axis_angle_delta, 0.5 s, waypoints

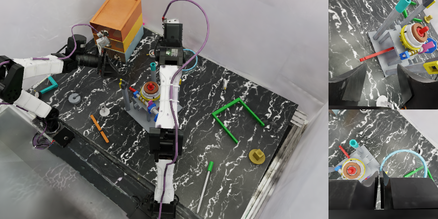R 423 -29 319, 62 42 -66, 65 -75 13, 4. L 333 204 160, 66 -68 -33, -49 -72 50, 61. Camera -167 -423 1105, 42 31 -85, 60 -80 1

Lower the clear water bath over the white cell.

right position: -7.8 5.1 -2.8; rotation: -0.29 0.61 0.74 10.9; gripper: 0.0
left gripper: 6.0
